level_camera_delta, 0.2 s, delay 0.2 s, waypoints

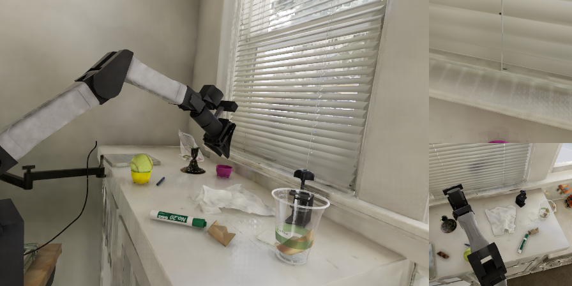R 47 166 929, 60 57 56, 68 0 -74, 33. Camera 248, 1 14 99, 99 -10 0

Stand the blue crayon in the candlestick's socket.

R461466468488481510499
